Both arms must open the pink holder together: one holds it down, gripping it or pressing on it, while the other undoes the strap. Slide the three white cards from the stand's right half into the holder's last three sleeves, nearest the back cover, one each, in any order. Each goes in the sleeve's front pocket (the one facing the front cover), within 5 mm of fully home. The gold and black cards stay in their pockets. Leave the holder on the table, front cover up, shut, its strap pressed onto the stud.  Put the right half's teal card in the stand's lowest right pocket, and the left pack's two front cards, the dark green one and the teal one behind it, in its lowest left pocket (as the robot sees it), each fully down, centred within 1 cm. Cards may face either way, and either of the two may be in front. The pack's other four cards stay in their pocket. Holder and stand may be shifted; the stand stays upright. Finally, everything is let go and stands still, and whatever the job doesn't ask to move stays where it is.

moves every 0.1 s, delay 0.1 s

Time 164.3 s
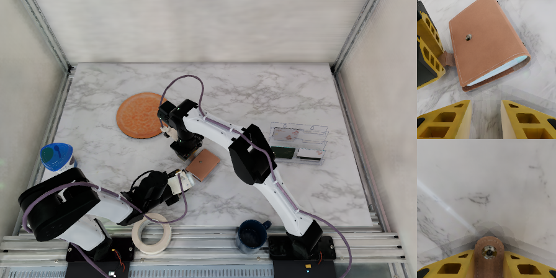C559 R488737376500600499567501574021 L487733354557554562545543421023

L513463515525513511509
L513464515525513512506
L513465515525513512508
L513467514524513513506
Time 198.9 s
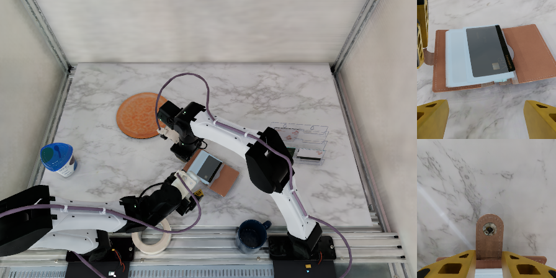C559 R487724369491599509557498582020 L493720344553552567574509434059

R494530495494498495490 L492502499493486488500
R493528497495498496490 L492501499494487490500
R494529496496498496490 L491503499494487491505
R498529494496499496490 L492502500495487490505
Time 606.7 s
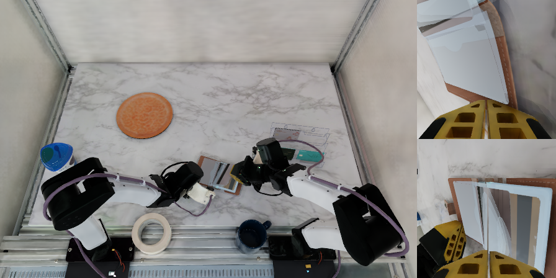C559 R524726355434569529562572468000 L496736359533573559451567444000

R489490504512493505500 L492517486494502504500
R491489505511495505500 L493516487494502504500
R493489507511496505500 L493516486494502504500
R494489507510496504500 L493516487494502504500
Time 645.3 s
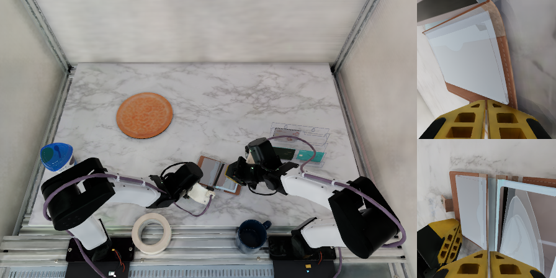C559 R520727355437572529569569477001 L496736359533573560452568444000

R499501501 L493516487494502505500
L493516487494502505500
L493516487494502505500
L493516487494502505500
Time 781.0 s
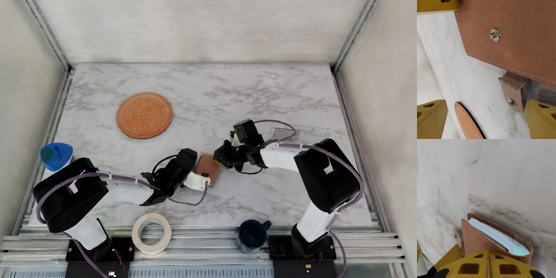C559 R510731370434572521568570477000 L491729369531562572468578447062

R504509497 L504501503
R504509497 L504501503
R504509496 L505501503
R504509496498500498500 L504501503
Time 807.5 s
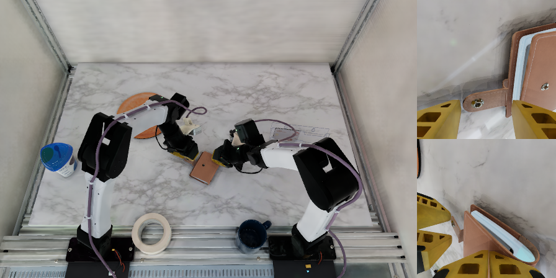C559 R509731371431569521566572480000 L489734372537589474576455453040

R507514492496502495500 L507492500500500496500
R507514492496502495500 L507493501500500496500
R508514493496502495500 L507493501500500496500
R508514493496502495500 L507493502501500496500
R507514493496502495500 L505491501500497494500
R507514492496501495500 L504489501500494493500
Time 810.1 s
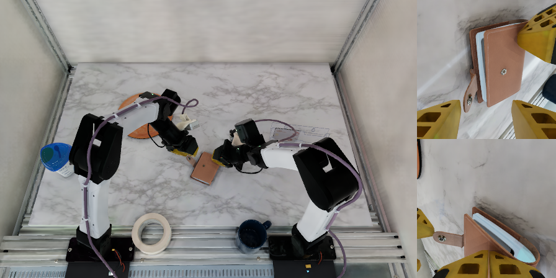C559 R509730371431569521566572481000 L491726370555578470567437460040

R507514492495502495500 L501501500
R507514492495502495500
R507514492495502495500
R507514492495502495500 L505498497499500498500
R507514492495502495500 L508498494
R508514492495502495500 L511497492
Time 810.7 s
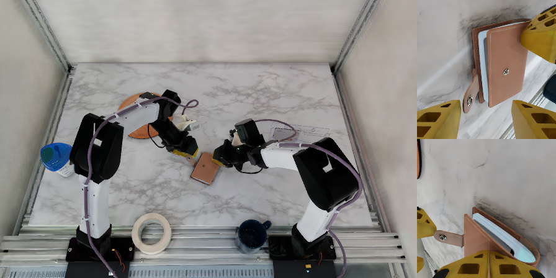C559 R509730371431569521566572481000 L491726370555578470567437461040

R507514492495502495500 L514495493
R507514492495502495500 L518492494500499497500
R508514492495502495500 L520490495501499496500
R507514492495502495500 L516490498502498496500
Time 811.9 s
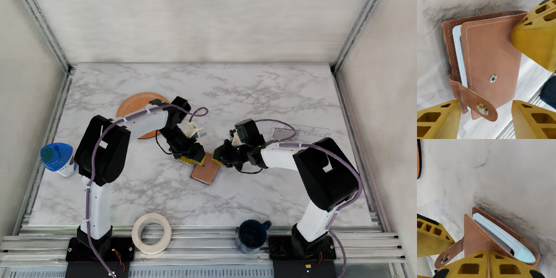C559 R509730371431569521566572481000 L497729364553578467569438463040

R508514492495502495500 L512484501503499495500
R508514492495502495500 L512484501504500495500
R507514492495502495500 L512484501504500494500
R508514492495502495500 L512484501504500494500
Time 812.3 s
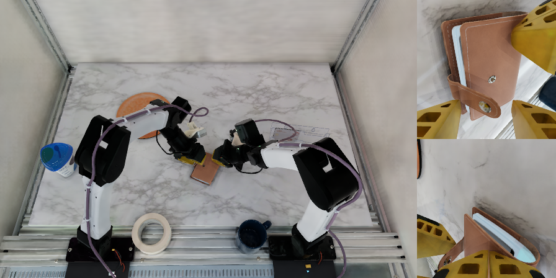C559 R509730371431569521566572481000 L497729364553578467570438464040

R508514492495502495500 L511485501503500495500
R507514492495502495500 L510486501503501495500
R507514492495502495500 L509488501502501495500
R507514492495502495500 L507491501501501495500
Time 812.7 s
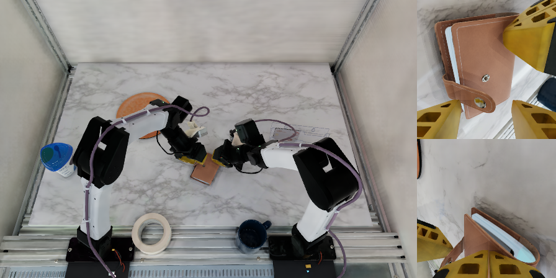C559 R509730371431569521566572481000 L498727364553579469569438463040

R508514492495502495500 L506493502501501496500
R507514492495502495500 L506494502501500496500
R507514492495502495500 L506494502501500496500
R507514492495502495500 L505494502501500497500
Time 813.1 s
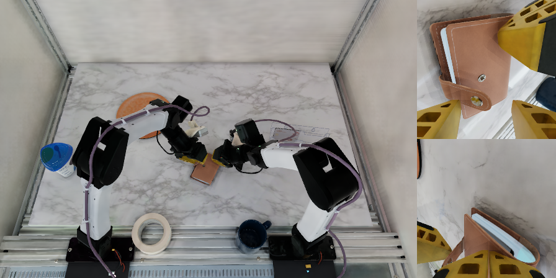C559 R509730371431569521566572481000 L499726364554578469569437463040

R507514492495502495500 L504496501
R507514492495502495500 L502499501
R507514492495501495500
R507514492495502495500
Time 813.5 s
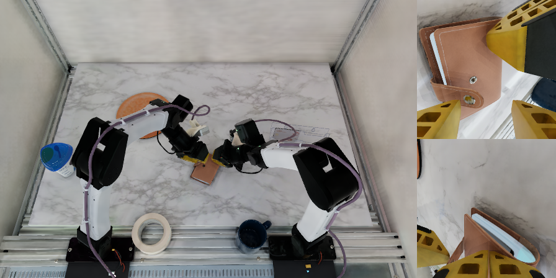C559 R509730371431569521566572481000 L500725364557576469567436462040

R507514492496502495500 L498501502
R507514492495502495500 L498501502
R507514492495502495500 L498501502
R508514492495502495500 L498501501
R507514492495502495500 L499501501
R507514492495501495500 L498501501
R507514492495502495500 L498501501
R507514492495502495500 L502502499
R507514492495502495500 L506502497
R507514492495502495500 L509503495
R507514492495502495500 L511504493
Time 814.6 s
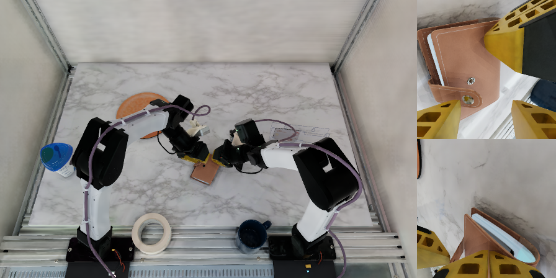C559 R509730371431569521566572481000 L501725364557576469567435463040

R507514492495502495500 L508504494
R507514492495502495500 L505506495500500503500
R507514492495502495500 L501508496500498504500
R508514492495502495500 L498509497500498505500
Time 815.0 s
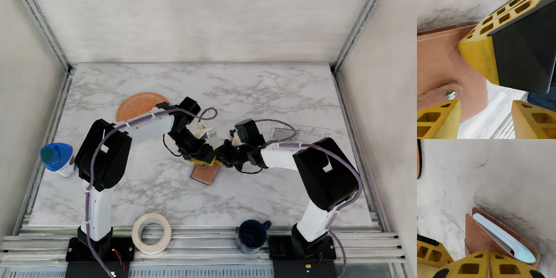C559 R509730371431569521566573481000 L506725361557576469565435460040

R508514492495502495500 L498510498500498505500
R508514492495502495500 L497512497500498506500
R508514492495502495500 L496512498500498506500
R507514492495502495500 L495512498500498506500
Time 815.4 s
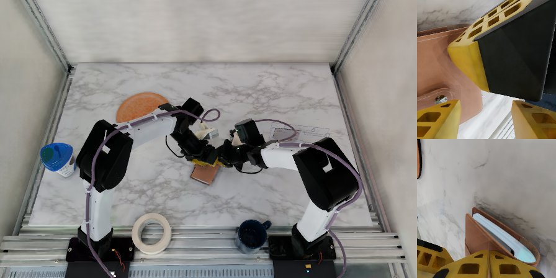C559 R509730371431569521566573481000 L508725361557576469565435460040

R507514492495502495500 L495511498500499505500
R508514492495502495500 L495511499500499505500
R508514492495502495500 L495511499500499504500
R508514492495502495500 L495511499500499504500
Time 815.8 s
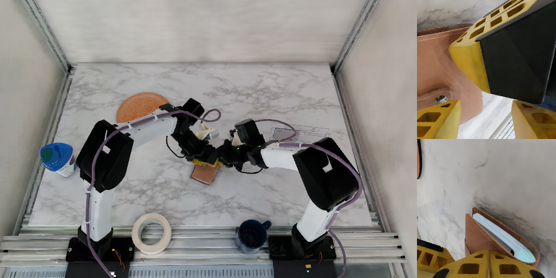C559 R509730371431569521566573481000 L508725361556577470566436461040

R507514492495502495500 L495510498500500504500
R508514492495502495500 L495510498500500504500
R508514492495502495500 L495509498500500503500
R508514492495502495500 L494507499
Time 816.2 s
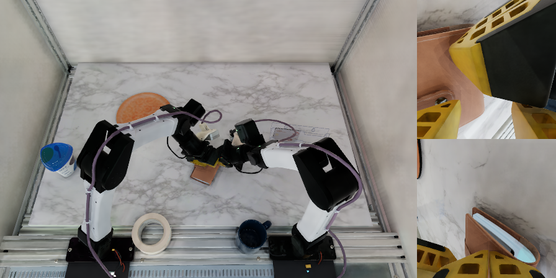C559 R509730371431569521566573481000 L508726360555578471567437460040

R508514492495502495500 L495505500
R507514492495502495500 L496503501
R507514492495502495500 L496502501
R507514492495502495500 L497502500
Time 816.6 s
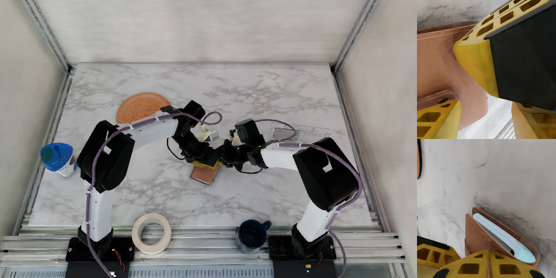C559 R509730371431569521566573481000 L507727360554579471568438460040

R508514492495502495500 L498502500
R508514492495502495500 L498501499
R508514492495502495500 L498501499
R508514492495502495500 L499501499
R507514492495502495500
R508514492495502495500
R508514492495502495500
R508514492495502495500
R507514492495502495500 L499503499
R507514492495502495500 L499505499
R508514492495502495500 L499507499
R508514492495502495500 L499509500
R508514492495502495500 L499511499
R507514492495502495500 L499513499
R508514492495502495500 L499513499
R508514492495502495500 L499513499
R508514492495502495500 L499513499
R508514492495502495500 L499512499
R507514492495502495500 L499513499
R507514492495502495500 L499513499
R508514492495502495500 L499513499
R508514492495502495500 L499512499
R508514492495502495500 L499514499
R508514492495502495500 L499515498
R508514492495502495500 L499516499
R507514492495502495500 L499517499
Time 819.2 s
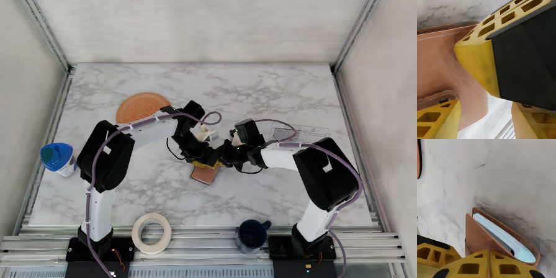C559 R509730371431569521566573481000 L507727360555578471567438460040

R508514492495502495500 L499517499
R508514492495502495500 L499517499
R508514492495502495500 L498517499
R508514492495502495500 L498517500
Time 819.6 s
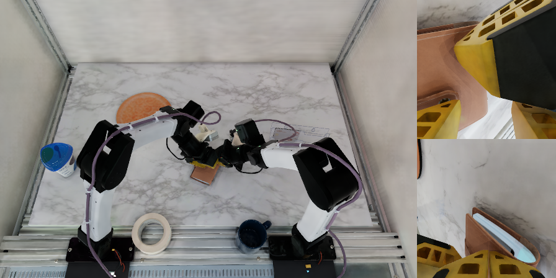C559 R509730371431569521566573481000 L507727360556578470567437461040

R508514492495502495500 L498518500
R508514492495502495500 L498518500
R508514492495502495500 L498518500
R508514492495502495500 L498517500
R508514492495502495500 L498519500
R508514492495502495500 L498520500
R508514492495502495500 L498521499
R508514492495502495500 L498522500
R508514492495502495500 L498522500500500503500
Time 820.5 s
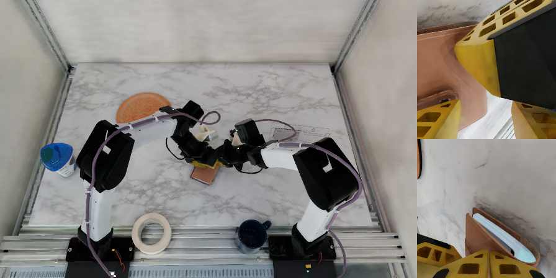C559 R509730371431569521566573481000 L507727360556577470567436461039

R508514492495502495500 L498522500501500504500
R508514492495502495500 L498522500501500504500
R508514492495502495500 L498522500501500504500
R508514492495502495500 L498522500501500504500
R508514492495502495500 L498523500501500504500
R508514492495502495500 L498522500501500504500
R508514492495502495500 L498522500501500504500
R508514492495502495500 L498524500501500504500
R508514492495502495500 L498525500501500504500
R508514492495502495500 L498526499501500504500
R508514492495502494500 L499527500501500504500
R508514492495502495500 L499527499501500504500
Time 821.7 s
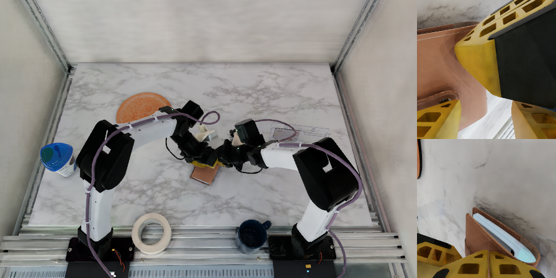C559 R509730371431569521566573481000 L507727360557576470566435462039

R507514492495502495500 L499527499501500504500
R507514492496502495500 L499527499501500504500
R508514492495502495500 L499527499501500504500
R508514492495502495500 L499527499501500505500
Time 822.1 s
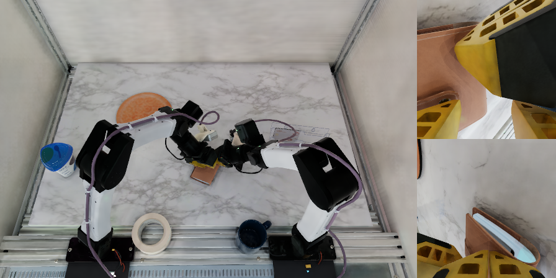C559 R509730371431569521566573481000 L507727360558576470566435462039

R508514492495502494500 L499527499501500505500
R508514492495502494500 L499527499501500505500
R508514492495502495500 L499527499501500505500
R507513493496502495500 L499527499501501505500
R507513493496502495500 L499528499501501505500
R508514492495502495500 L500530499501500505500
R508514492495502495500 L500532499501500505500
R508514492495502494500 L500534498501500505500
R508514492495502494500 L500534498501501505500
R508514492495502495500 L500533499501501505500
R507513493496502495500 L500533498501501505500
R507513493496502495500 L500533498501501505500
R507514492495502495500 L500533498501501505500
R508514492495502494500 L500533498501501505500
R508514492495502494500 L500533498501501505500
R508514492495502495500 L500533498501501505500
R507513493496502495500 L500533498501501505500
R507513493496502495500 L500526499501501505500
R507514492495502495500 L499519499501501505500
R508514492495502495500 L499512500501501504500
R508514492495502495500 L498505500500501504500
R508514492495502495500 L497501501500501504500
R508514492495502494500 L496498503501501504500
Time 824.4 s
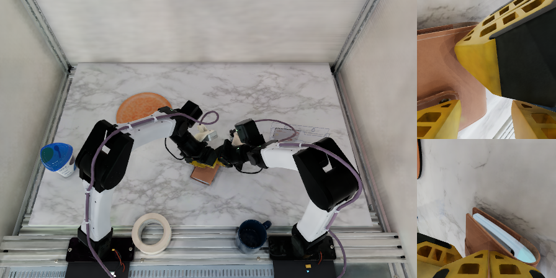C559 R509730371431569521566573481000 L507727360558575470565434462039

R508514492495502494500 L494496503501501504500
R507514492495502495500 L494493504
R507513493496502495500 L497493503
R507513493496502495500 L499493503
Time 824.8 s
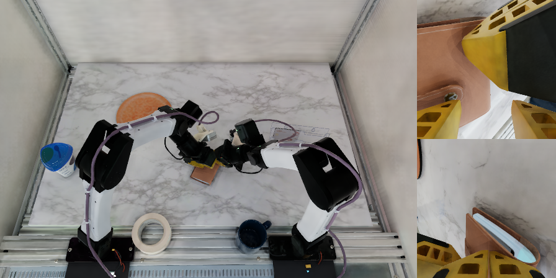C559 R509730371431569521566573481000 L506727360555578470568437462039

R508514492495502495500 L500494503
R508514492495502495500 L500494504
R508514492495502494500 L500494504
R508514492495502494500 L500494504
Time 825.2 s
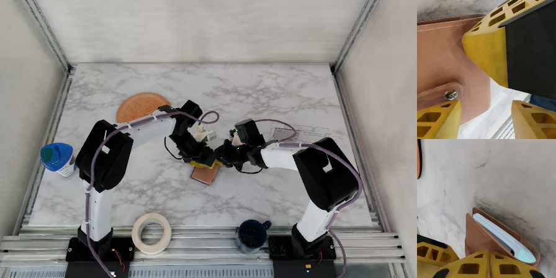C559 R509730371431569521566573481000 L505727360555578469568437462039

R508514492495502495500 L500495504
R507513493496502495500 L500497502
R507513493496502495500
R507514492495502495500
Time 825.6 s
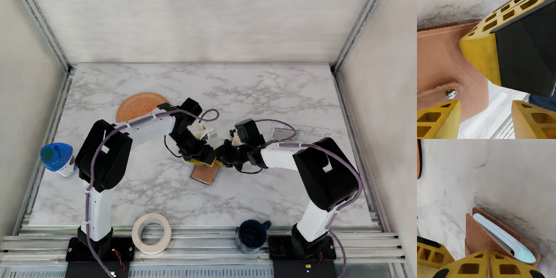C559 R509730371431569521566573481000 L506725361555578470567437461039

R508514492495502495500
R508514492495502494500
R508514492495502494500
R504505496497501497500 L494493504
R500496501500500500500 L487486508499500499500
R502487500 L481479510499500498512
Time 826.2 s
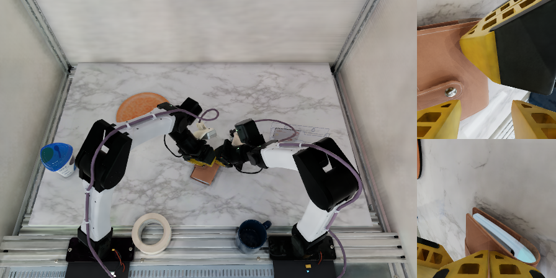C559 R509730371431569521566573481000 L505724362555578470567437461039

R504480499 L479476509498500497512
R507471498500500499514 L479474505497501497528
R509461499501500500506 L482471502497502496522
R511449499502500501520 L484469500497502495532
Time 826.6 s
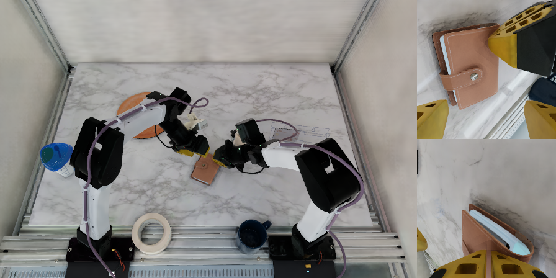C559 R511730370432571520568571479006 L498719368555578471568438462066

R513441500503500502515 L486470498496502495521
R508440502505499504510 L490475495496502495511
R508437501505498504522 L496481493497502495500
R509438497504498504522 L500488491497502496500
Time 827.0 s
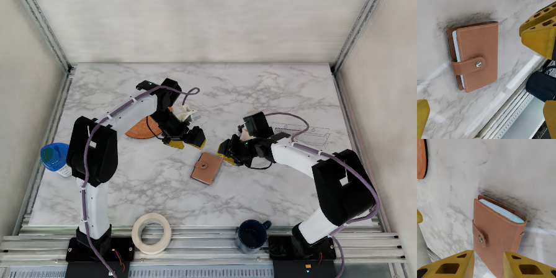C559 R516720369435573520569568476028 L493713370556577471567436462091

R509441495504497505511 L502490491497501496500
R514439493505497504517 L503490493497501496500
R518441491506497502517 L504490494498500496500
R513450492506497502509 L504490495498500496500
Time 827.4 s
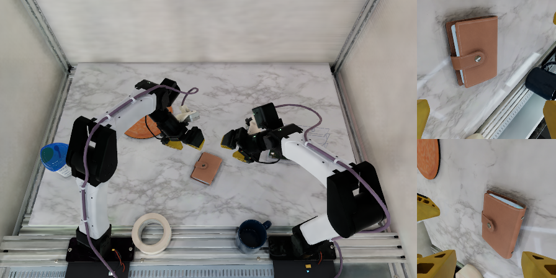C559 R522710369436574521570567476056 L492712369556577469566436462091

R519457491509497496505 L503492496499500496500
R527465490512498490505 L502493496
R539468492516500484508 L501494498
R545468494519501482505 L500496498
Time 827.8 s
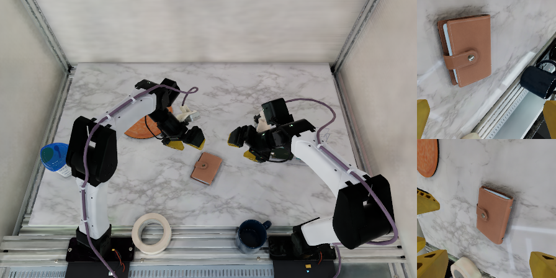C559 R529704366442578522575562478066 L493711369558574467565433463091

R533472497516501487500 L499497499
R534476497515501485505 L499498499
R538479496515501483505
R531479497513501487500 L499502499
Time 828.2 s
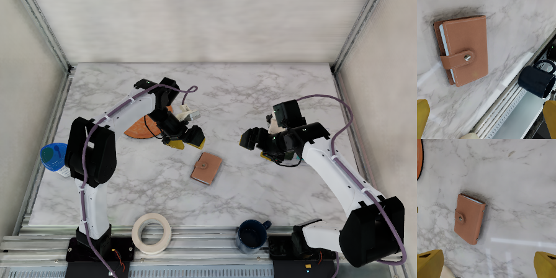C559 R540702364456584531585550484073 L493710369559574468564433462091

R535478496515501485505 L499503499
R538481495515501483505 L499503499
R531483495513501486500 L499502499
R536483494514502485505 L499502500
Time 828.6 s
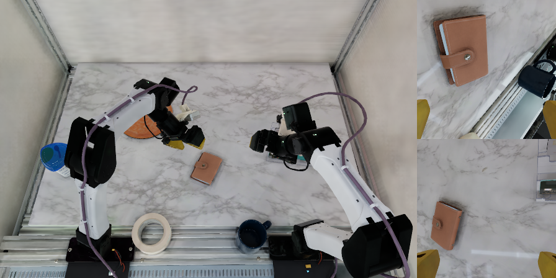C559 R550699363470587540592538487079 L493710368559574468564433462091

R540484494514502482505
R533485495512502486500
R532483495513501486505
R530485496513501486505
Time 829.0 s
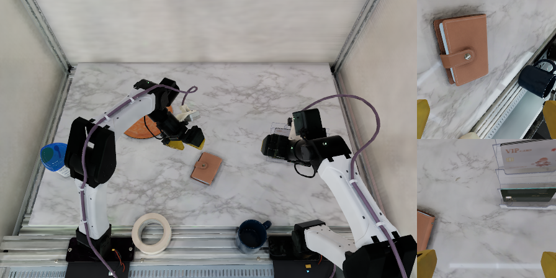C559 R560699361484587547596524488085 L493710368559574468564433463091

R532485495513502486500
R523483498512501490500
R519483500511501491505
R517484500511500492505
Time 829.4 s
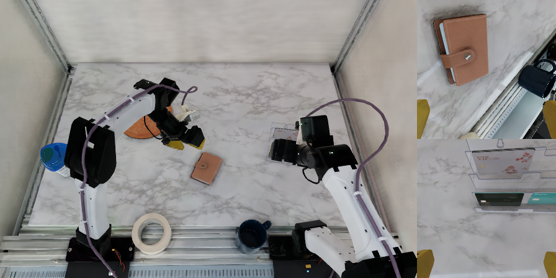C559 R568699360495585552599513489089 L493710368559574468564433463091

R516484500511501492500
R515482501512501494500
R513481503512501495500
R512481504512501495500
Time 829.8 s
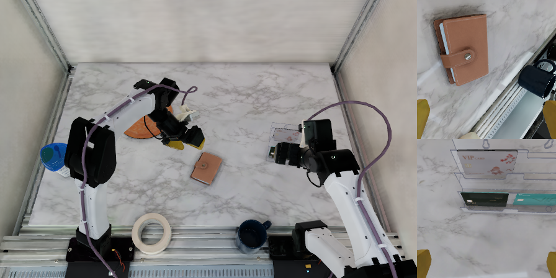C559 R572699358502584554599505489093 L493710368559574468564433463091

R511480505512501495500
R511480505512501495500
R509480506512501497500
R506480506512501498500
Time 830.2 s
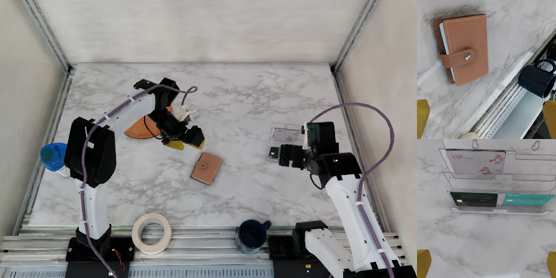C559 R575699357506583555599500489093 L493710368559574468564433463091

R503480507511501499500
R501480507511501500500
R501480507511501500500
R500480507511500501500
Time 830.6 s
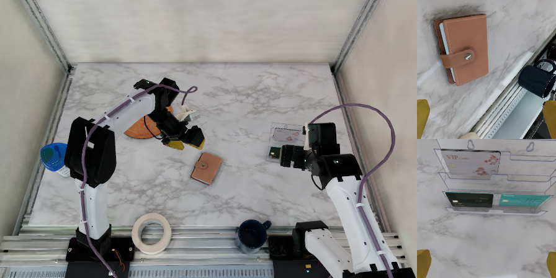C559 R576699357507583556599499489093 L493710368559574468564433463091

R500483506509500501500
R500488505506500501500
R500494503503500500500
R500496502
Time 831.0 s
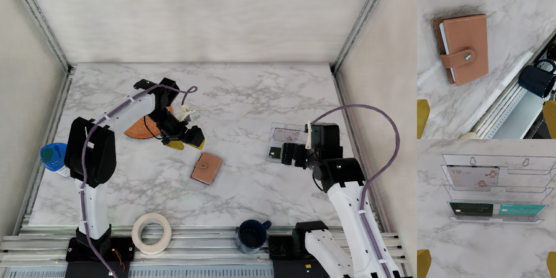C559 R576696358507578562599500488093 L493710368559574468564433463091

R500496501
R500497501
R500497500
R500497500
R500497500
R500498501
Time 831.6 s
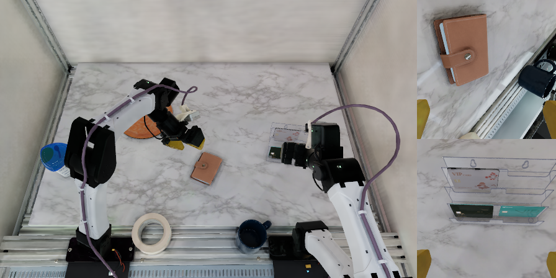C559 R576695359507578562599500488093 L493710368559574468564433463091

R500498501
R500498501
hold
hold
hold
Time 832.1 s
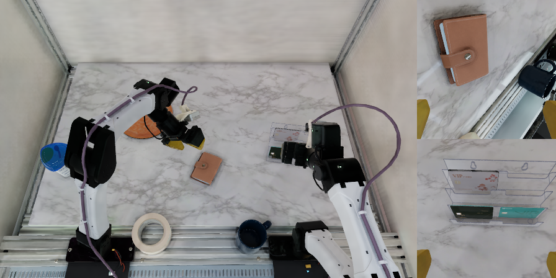C559 R576695359507577563599500488093 L493710368559574468564433463091

hold
hold
hold
hold
